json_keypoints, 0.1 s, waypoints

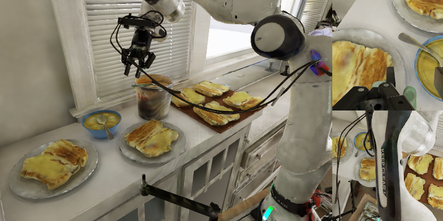R 505 362 259, -38 49 -78, 78 63 1, 45. Camera -224 604 543, 76 -41 -50, -46 -89 2
{"arm": {"points": [551.4, 303.2, 353.0, 479.9, 341.4, 258.7, 530.5, 382.4, 259.5]}}

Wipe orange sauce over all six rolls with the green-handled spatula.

{"done": true}
